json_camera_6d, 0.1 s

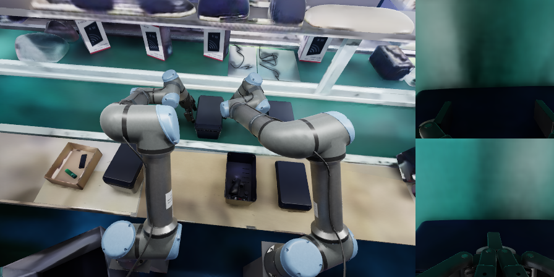R 100 -123 1258, -39 50 77, -10 81 -58, 0. L -73 -128 1276, 35 56 75, 8 -82 57, 88. Camera 1022, 2 -57 -82
{"right": {"position": [0.100, -0.123, 1.258], "rotation": [0.916, 0.300, 0.267, -0.097, 0.811, -0.577], "gripper": 0.000}, "left": {"position": [-0.073, -0.128, 1.276], "rotation": [-0.932, 0.145, 0.333, 0.078, -0.816, 0.573], "gripper": 0.088}}

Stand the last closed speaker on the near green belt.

{"right": {"position": [0.110, -0.130, 1.247], "rotation": [0.915, 0.302, 0.269, -0.098, 0.812, -0.576], "gripper": 0.000}, "left": {"position": [-0.083, -0.138, 1.265], "rotation": [-0.932, 0.144, 0.334, 0.076, -0.820, 0.567], "gripper": 0.088}}
